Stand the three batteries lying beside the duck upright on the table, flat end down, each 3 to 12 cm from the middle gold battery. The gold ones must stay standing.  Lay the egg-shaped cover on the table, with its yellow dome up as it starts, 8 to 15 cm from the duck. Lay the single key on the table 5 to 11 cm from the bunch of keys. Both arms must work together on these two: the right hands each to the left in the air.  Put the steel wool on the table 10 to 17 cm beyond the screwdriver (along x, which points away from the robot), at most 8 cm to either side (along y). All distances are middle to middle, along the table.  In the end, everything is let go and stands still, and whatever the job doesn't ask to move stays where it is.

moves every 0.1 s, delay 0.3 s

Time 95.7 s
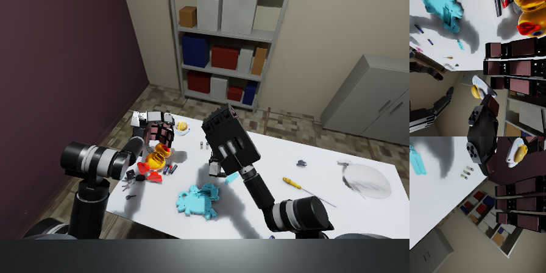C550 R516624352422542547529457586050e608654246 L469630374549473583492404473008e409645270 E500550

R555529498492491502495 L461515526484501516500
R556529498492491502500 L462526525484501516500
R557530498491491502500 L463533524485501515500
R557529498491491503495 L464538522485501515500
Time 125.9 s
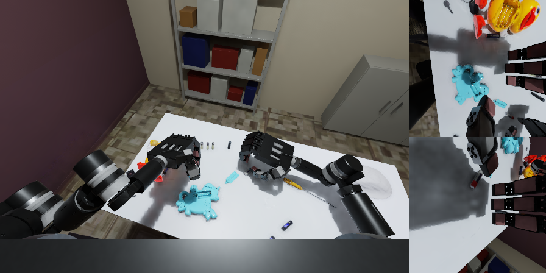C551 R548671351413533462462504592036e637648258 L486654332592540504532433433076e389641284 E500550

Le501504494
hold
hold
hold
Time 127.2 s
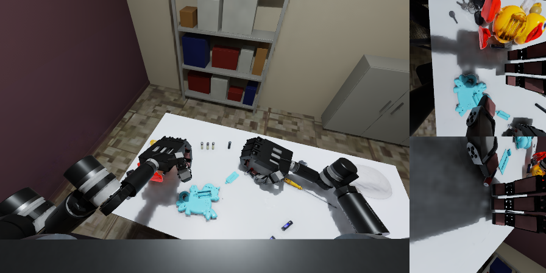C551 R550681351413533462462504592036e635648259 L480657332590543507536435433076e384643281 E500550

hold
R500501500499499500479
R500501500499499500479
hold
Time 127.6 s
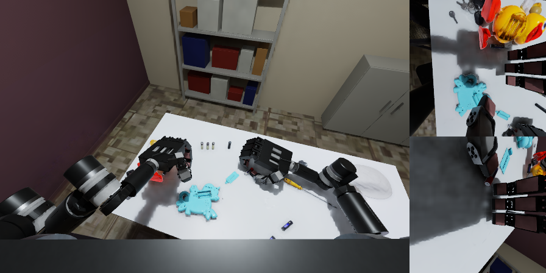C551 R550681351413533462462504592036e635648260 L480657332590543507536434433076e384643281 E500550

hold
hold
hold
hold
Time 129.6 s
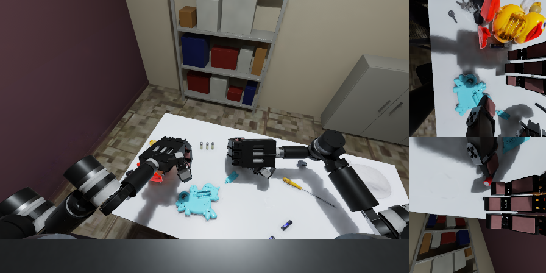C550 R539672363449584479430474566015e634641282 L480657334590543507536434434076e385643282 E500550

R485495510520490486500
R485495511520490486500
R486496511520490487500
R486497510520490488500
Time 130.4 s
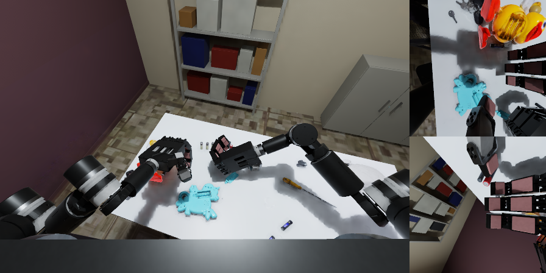C550 R526669373486595528405479524015e626633296 L480657334590543507536434434076e385643282 E500550

R500511503
R500508500
R500504500
Re495503498
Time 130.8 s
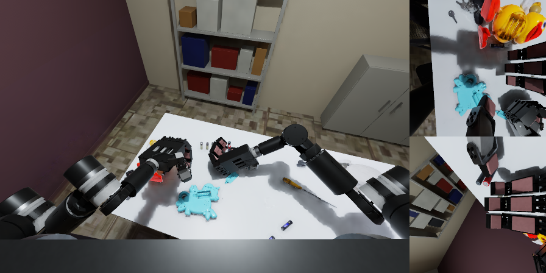C550 R526675376488594532404481521015e624633297 L480657334590543507536434434076e385643282 E500550

Re496503498
hold
hold
hold
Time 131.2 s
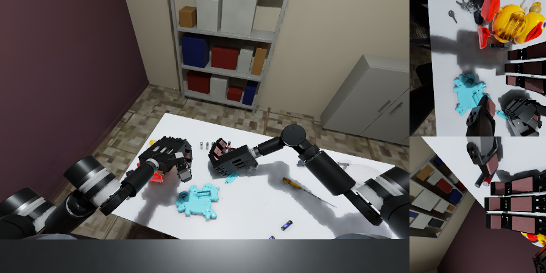C550 R526676376488594532404481521015e623633296 L480657334590543507536434434076e384643282 E500550

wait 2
R500500499500500500516 L494500497500506497509
R500501499500500500516 L487500494499512494509
R501501499 L477502493498518493509
R501500498 L471502492498523492507
R500499495 L467505489501519495509
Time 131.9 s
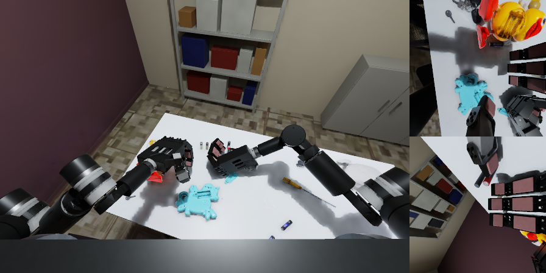C550 R526676376488594532404480521029e623634296 L479657333592539500529433432084e377642282 E500550

R500498492 L467507487503516497508e440476486
R501491487 L467509481507513501510
R501485483e505507489 L466511478511508505507
R508473482499500501507e511505490 L468513475513506506500
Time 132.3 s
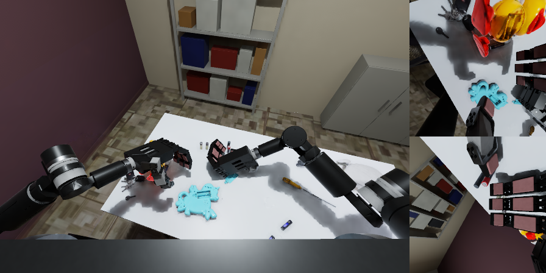C550 R526676374488594532404481521030e624634295 L468658327591530470499432427099e347634279 E500550

R515461481498501502507 L469514476514505506500
R525474486492506507495 L477517482509504505500
R533492489485510513495 L484519489505502503500
R535500490483512515500 L491519495503501502500
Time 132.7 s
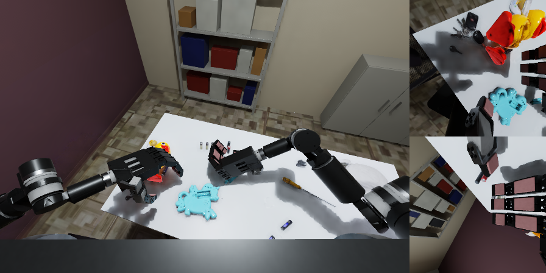C550 R528666367487595530405480522037e628637291 L454662318584542465492446416107e330627268 E500550

R536502490482513515500 L496520499
R537503489481513515500 L498515500
R537503490481513515500 L499512500
R536503490481513515500 L500510500
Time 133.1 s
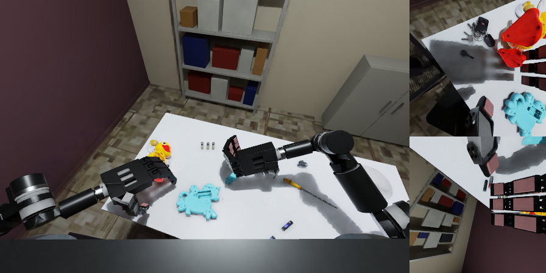C551 R542662360472595511415470543032e637640278 L447670312580548466491453412107e323626258 E500550

R536503489482512515500e523503469 L500509499e500499502
R536503489482512515500e522501469 L506503498497499498500e502501503
R537503489481513514500 L511496497496498496500
R536503489481513515500 L514494495494498494500
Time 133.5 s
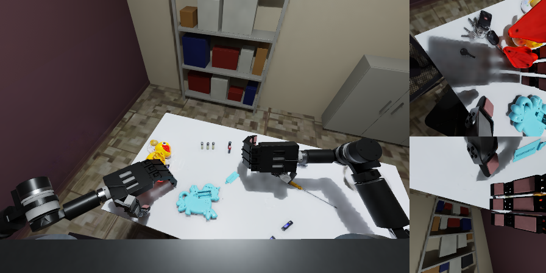C551 R557662355449586492434467567032e646643265 L447675312581548466491453412107e324627257 E500550

R536503489481513515500 L515495495493498494500
R536503489481513515505 L516495496493497495500
R536503489482512515505 L516494495493497494500
R535503489482512514500 L514495495495498495500
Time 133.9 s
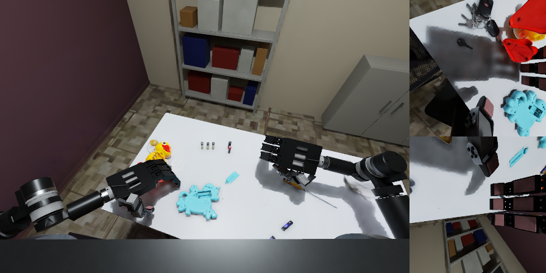C551 R573662350428567481456477587032e654643251 L452673310585540465490447416107e326629257 E500550

R534503490482512514500 L511497496496499496500
R524503492488508510500 L506498498498500498500
R515503495493505505500
R507501497496503503500
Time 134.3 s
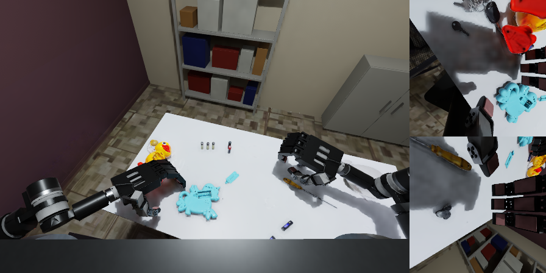C551 R588663346411541480477497597037e658642238 L458671309589530465488440421107e330633256 E500550

R502501499
hold
hold
hold
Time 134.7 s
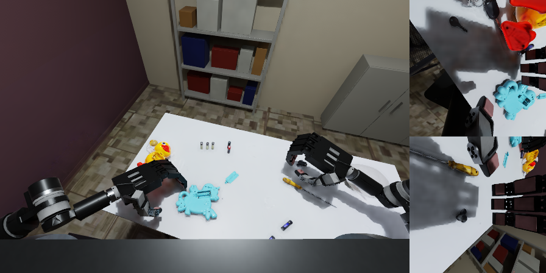C550 R594664347407532483483505598037e661641236 L460671310589528465488440421107e332633258 E500550

L500494500
L500489500
L505479507498498499485
L510471513496497498485
L522477525494491497486
L532486536492486498484e558531512
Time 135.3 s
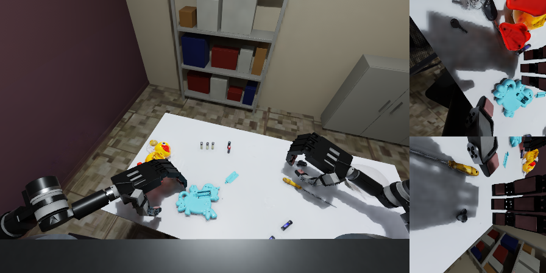C550 R594664347407532483483505598037e661641236 L460667310589528465489439422099e334634259 E500550

L532489528493482502500
L528490521493478505500
L521491513496485504500
L514494507498492502500
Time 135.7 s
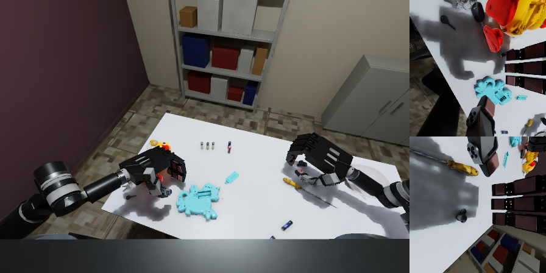C551 R594664344407532483484505599037e660641233 L469659321594525478501431428077e349641265 E500550

L506497504499496501500
L502498500
hold
hold
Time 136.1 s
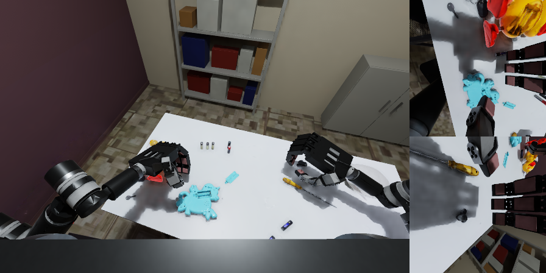C551 R594664344407532483484505599037e660641233 L476657326596529496520428434076e373648267 E500550

hold
L497511500
L494522499
L494522498
L496517499
L498513500e500504486
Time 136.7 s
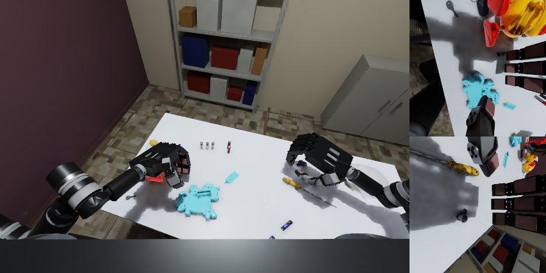C550 R594664347407532483483505598037e661641236 L476659328596529497520428434076e373649266 E500550

L499510499e502504487
L505505503500492499500
L509501508500486499500
L515500508500483498500
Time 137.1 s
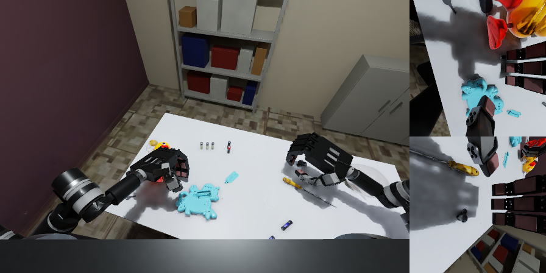C550 R594664347407532483483505598037e661641236 L475666328596529497520428434076e372651260 E500550

L517499511500479498500
L518499510499478499500
L518499510500479498500
L522499511500480497500
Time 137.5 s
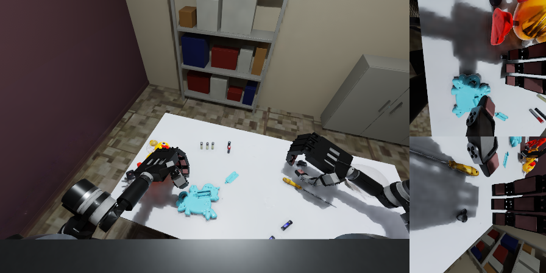C550 R594664347407532483483505598037e661641236 L479667332594528521534428440076e388654252 E500550

L524499513500481498500
L535497514502486496500
L543497516503491494500
L546497513503499494500e522488524
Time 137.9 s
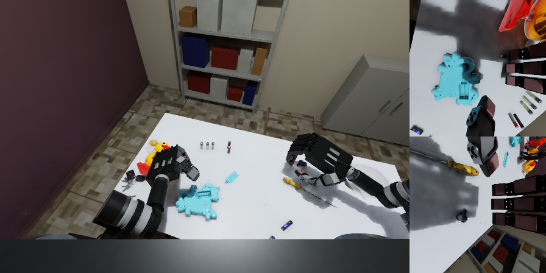C551 R594664344407532483484505599037e660641233 L486666336583524550550426454076e413652243 E500550

L546497511504504494500e511491528
L545497508504509495500
L547499502503515497500
L536500499502514498500
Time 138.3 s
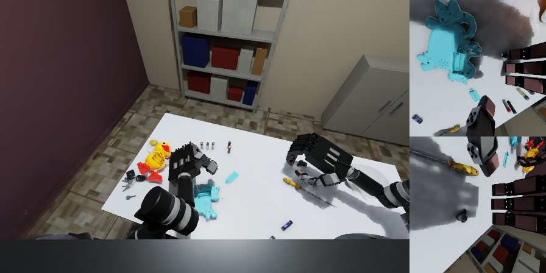C551 R594664344407532483484505599037e660641233 L505665343580514559546423456076e427646248 E500550

L526500497501512500500e493498521
L513500498501506500500e494499516
L502499501
hold
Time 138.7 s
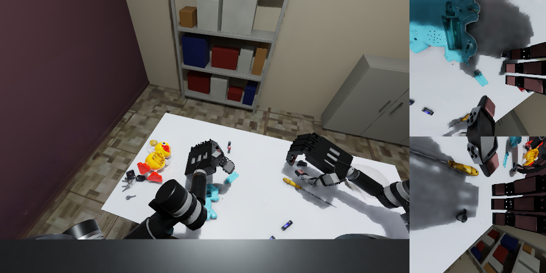C551 R594664344407532483484505599037e660641233 L523665343590508543533423445076e429644255 E500550

hold
hold
L511501499501504500500
L521501497502508500500
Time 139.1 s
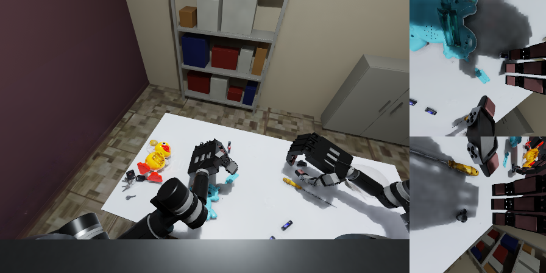C551 R594664344407532483484505599037e660641233 L525665343591508540531424444076e427643259 E500550

L528501496502510500500
L533501496503512500500
L533500496503513500500e502491520
L532500495502513500500e503490521
L526499492500515500500
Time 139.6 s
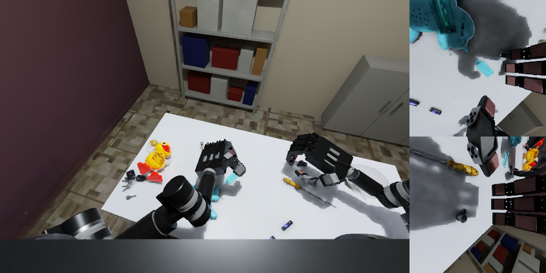C551 R594664344407532483484505599037e660641233 L535665341596507528523425438076e428642262 E500550

L521498488498518501500
L515498488498518501500
L511498487497518500500
L508498490497513500500
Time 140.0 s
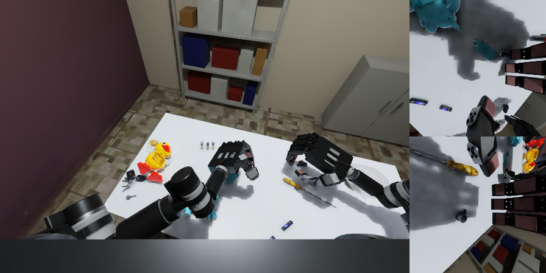C551 R594664344407532483484505599037e660641233 L548665337600507504508426433076e428638271 E500550

L505498495499509501500
L502500496500505501500e499498503
L500500501e501503494
hold
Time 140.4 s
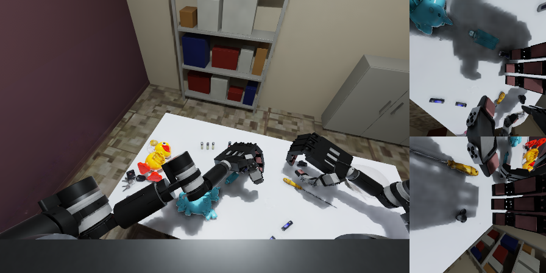C551 R594664344407532483484505599037e660641233 L553665332598508480493423436076e424634282 E500550

hold
hold
L500491500
L500482500
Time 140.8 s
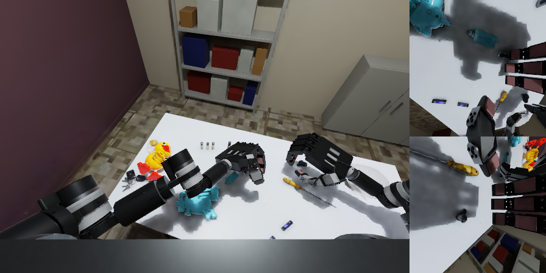C551 R594664344407532483484505599037e660641233 L553664332597508478492424436076e424634283 E500550

R487502502500497500500 L485472504500498499500
R475504504500494500500 L471465509500495499500
R458506507501491500500 L457471514501493500500
R444508510501488500500 L446478516501492500500
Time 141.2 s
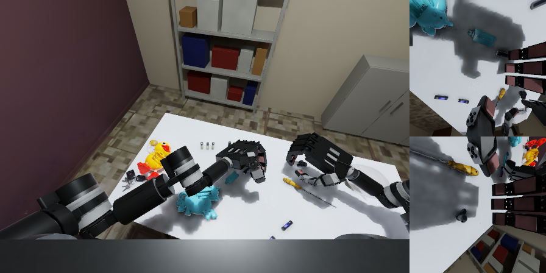C551 R593664344407532483483505598037e659642234 L552659331597508478492424436076e422633284 E500550

R440507511500487500500 L443481517500491499500
R440507512500487500500 L443480517500491499500
R443507511501487500500 L443480518501492500500
R447506510501488500500 L443481518501492500500
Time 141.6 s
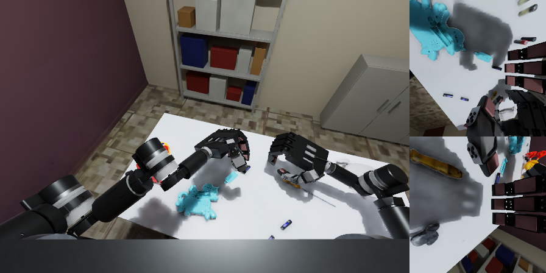C550 R574668350411533468468505595037e652645250 L532647340599508490499424435076e411637287 E500550

R463503507500492500500 L443482517501491499500
R478501505500496500500 L443483517501491499500
R490502502 L442487518500491500500
R497500500 L442489518501491500500
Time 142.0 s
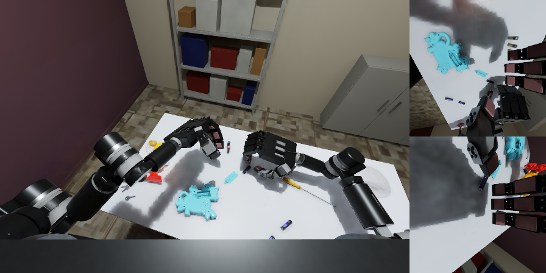C550 R551671354418533452451505587037e639646268 L507638347600507503507425435076e396639288 E500550

L442491517501491499500
L442493517500491499500
L441496518500491500500
L440498518501491500500
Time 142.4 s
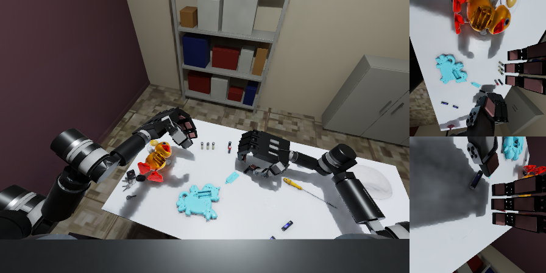C551 R546671352419533451450504586037e634645269 L481632353598506516515425435076e380640285 E500550

L441500517501491500500e468502481
L441502517501491500500e470502479
L440505517500491499500
L439507517500491500500
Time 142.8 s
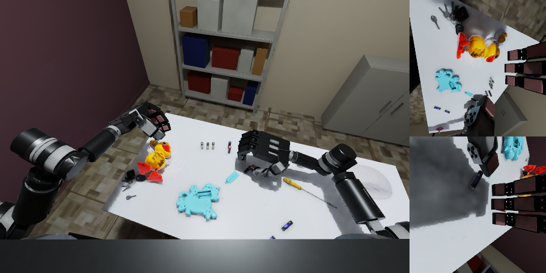C551 R546671352419533451450504586037e634645269 L455630360595505530524426438076e364639280 E500550

L440507517501491500500
L440507517501491500500
L442507516500491500500
L446506516500492500500
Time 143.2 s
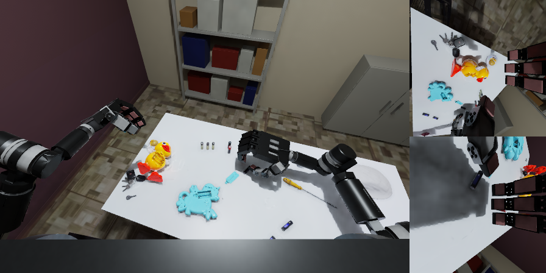C551 R546671352419533451450504586037e634645269 L429632368590504543531426440076e350638271 E500550

L462505511500494500500
L477503506500496500500e496500492
L490501503
L498500500
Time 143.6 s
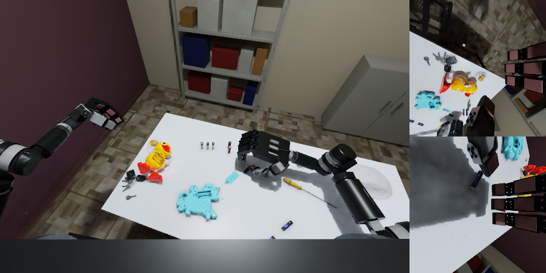C551 R546671352419533451450504586037e634645269 L406634375584503553538426444076e339635263 E500550

hold
hold
hold
R503509501499499500500
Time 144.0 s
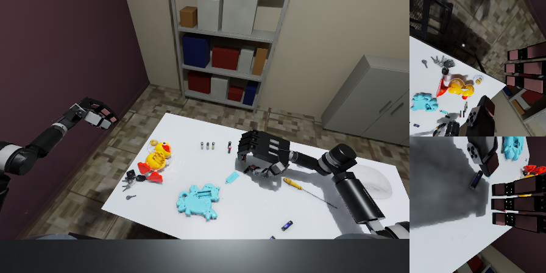C551 R546671352419533451450504586037e634645269 L402635376583503555540426445076e338635262 E500550

R505517502499498501500
R504518503
R503518503
R501513501
R499508501
R500504501
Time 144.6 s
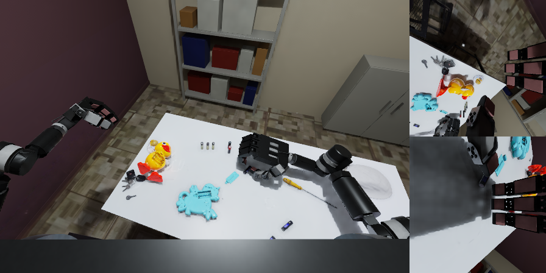C551 R548678353420532450448505585036e632644272 L402635376583503555540426445076e338635262 E500550

hold
hold
hold
R500501500
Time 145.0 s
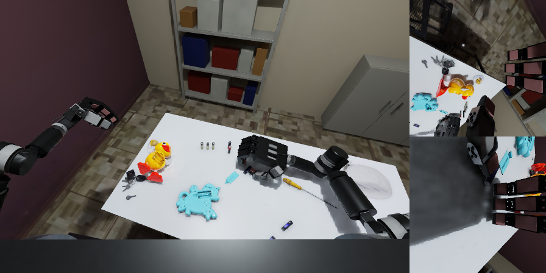C551 R548681353420532449448505585036e631644274 L402635376583503555540426445076e338635262 E500550

hold
R500501500500499500479
R500501500500499500479
hold
hold
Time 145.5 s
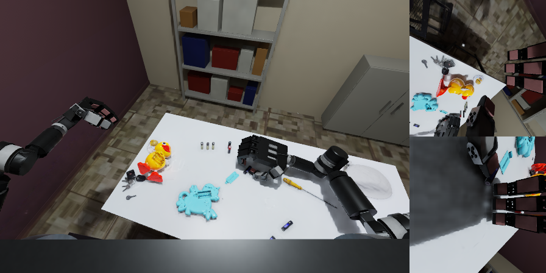C551 R548681353420532449448505585026e631644274 L402635376583503555540426445076e338635262 E500550

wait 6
R499490500
R499480500501500499500
R496481502509497495500
R491484504516494492500
